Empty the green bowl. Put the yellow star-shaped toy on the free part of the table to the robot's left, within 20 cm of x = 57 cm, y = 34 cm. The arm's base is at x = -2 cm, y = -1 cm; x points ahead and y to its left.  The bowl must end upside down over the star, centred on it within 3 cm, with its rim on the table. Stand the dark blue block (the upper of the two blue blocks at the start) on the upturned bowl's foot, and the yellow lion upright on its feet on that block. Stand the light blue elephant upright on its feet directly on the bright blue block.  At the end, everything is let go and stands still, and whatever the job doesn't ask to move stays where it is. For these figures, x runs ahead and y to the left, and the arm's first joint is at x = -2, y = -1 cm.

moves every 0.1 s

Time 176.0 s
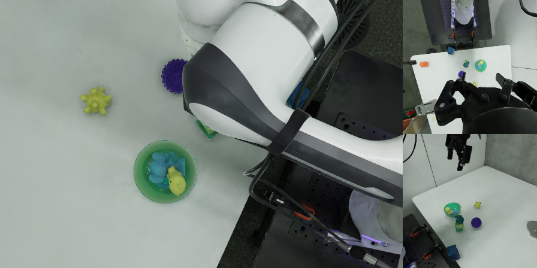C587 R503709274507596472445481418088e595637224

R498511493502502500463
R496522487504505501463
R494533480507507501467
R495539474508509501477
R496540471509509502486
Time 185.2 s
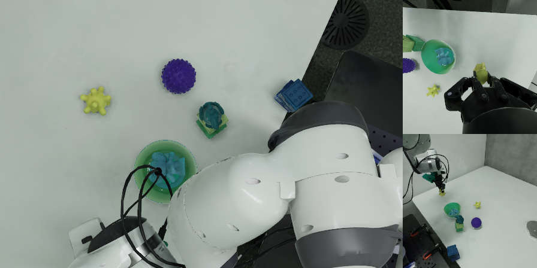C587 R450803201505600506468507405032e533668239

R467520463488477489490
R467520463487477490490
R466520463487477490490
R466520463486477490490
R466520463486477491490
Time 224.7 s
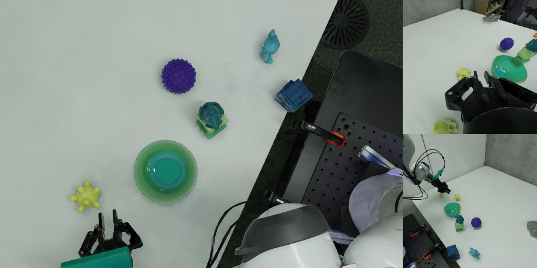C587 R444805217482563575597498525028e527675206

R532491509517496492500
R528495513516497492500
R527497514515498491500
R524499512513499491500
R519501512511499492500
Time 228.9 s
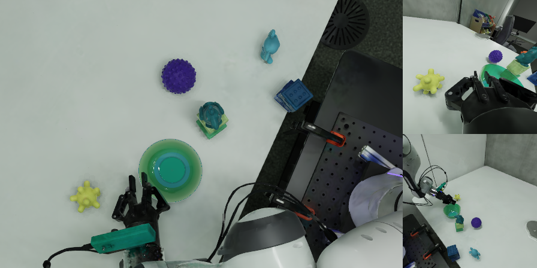C587 R458820238487543589594476525028e521687204

R490505499500498503472
R493504499500498502472
R496503499500499501476
R499501499500499501485
R500500500500500500495
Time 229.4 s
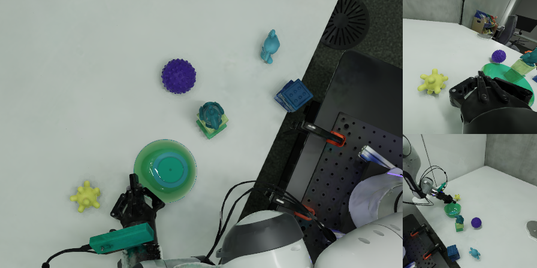C587 R455821238485543589594478527004e521688203

hold
R501491500
R501482500
R501471500499501503497
R502460501499502505497
R505457501497505512497
R509458502496508518497
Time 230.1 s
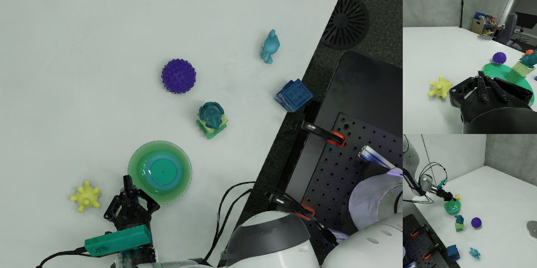C587 R452814237483543589596487525004e523684203

R511461503495510522497
R512465503494510524497
R512467503494510524497
R512467503494510525497
R510466502494510525497
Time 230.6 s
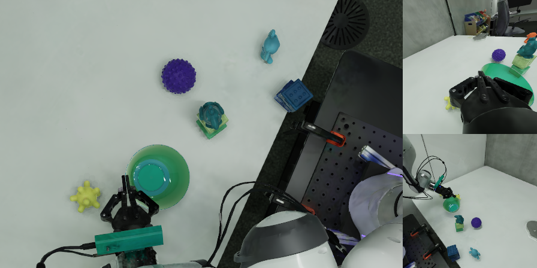C587 R452804238481543588598519512004e527676204

R509466502494509525497
R509466502494509525497
R509466502493509525497
R509467502493509525497
R508467503493509525497
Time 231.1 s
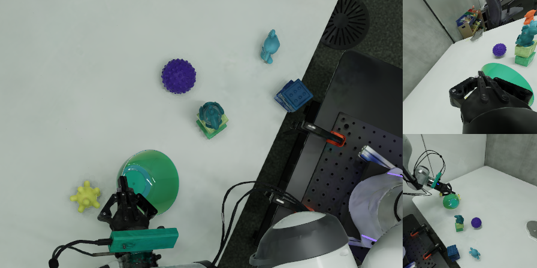C587 R452795237478543587587550497004e532669204

R507467503493509525497
R507467503493510525497
R507467503492510525497
R506467502492509525497
R506468502492509525497
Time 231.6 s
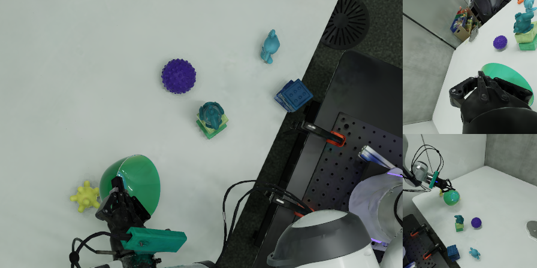C587 R450787237475544586565574481004e536663205

R505468503492509525497
R504469503492510525497
R503469503492510525497
R500471503492509525497
R498473502492509525497
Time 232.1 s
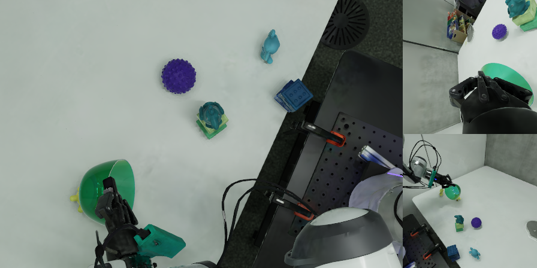C587 R447778237471544585534588466004e540659207

R495480503491509524497
R492488503491510524497
R491498503491510524497
R490506502491510524497
R491513502491510524497
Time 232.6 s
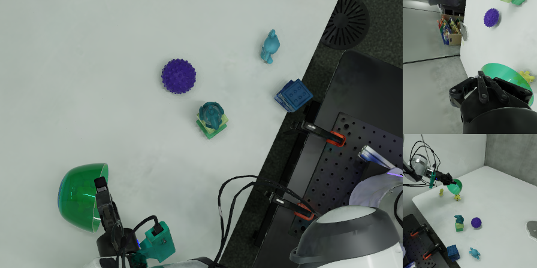C587 R443776237468545583501588453004e541658207

R491519502491510524497
R492522502491510524497
R492523502491510524497
R493522502491510524497
R494522501491510524497
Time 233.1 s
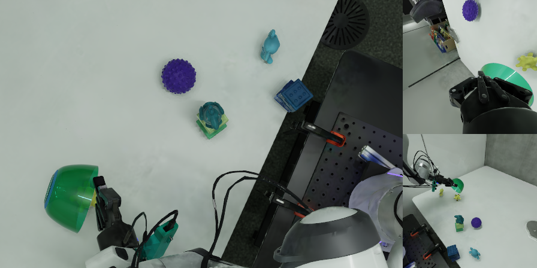C587 R441784238464545582468577444004e537663206

R495521501491510524497
R495522501490510524497
R496522501490510524497
R496522501490510523497
R497522501490510523497
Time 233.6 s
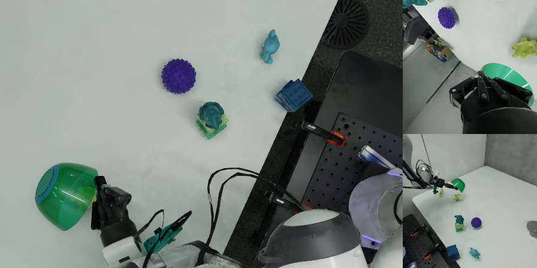C587 R440793238461544581440554441004e533668205

R497522501489510523497
R498528501492507517497
R498535502495505511497
R498539502498503506497
R498539502500501503497
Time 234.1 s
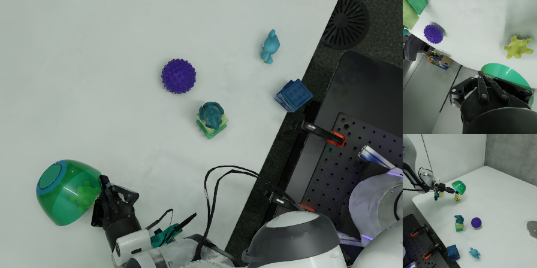C587 R440805238460544580426536443004e528675204

R497533501
R497527501
R496521501
R496516501
R497512501
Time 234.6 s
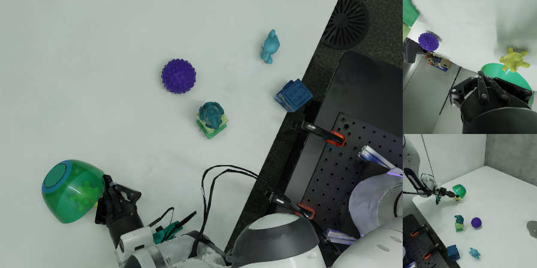C587 R440815237459544580426536443004e524683202

R498510501
R499508501
R499508501
R499508502
R499507502
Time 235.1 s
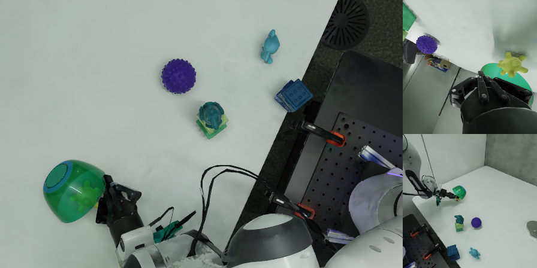C587 R440819237459544580426535443004e522686202

R499505502
R499502502
hold
R500498501
R500498501
R500498501
R500498501
R501498501
R501498501
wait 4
R499503499
R497508497
R497511497
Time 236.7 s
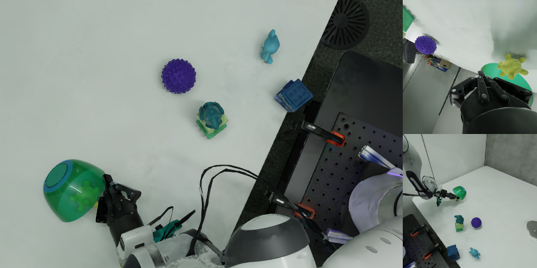C587 R439820238459543580426536443004e522687202

R497513498
R498511499
R498508499
R497505499500501500514
R497502499499501500511
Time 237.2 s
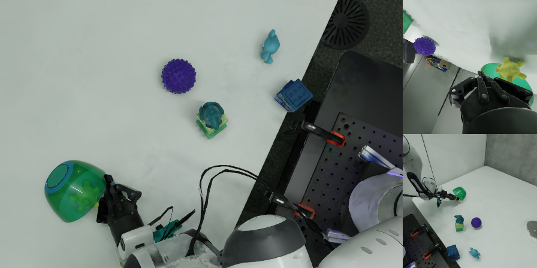C587 R439822237459543580427536443010e521689201

R498501499499501500509
R499502499
R505508495497500502500
R509514490495500505500
R516520487491498505500
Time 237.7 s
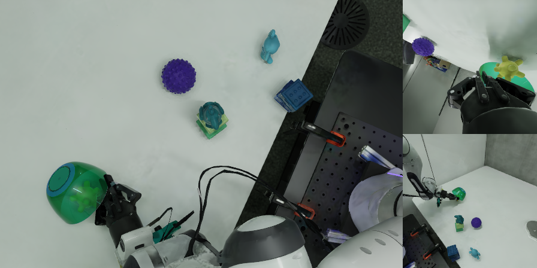C587 R439823236457543580426534442014e521690201

R523525484489496504500
R532528487487493495500
R539528490486491488500
R543526493485489483500
R545521497484488480500
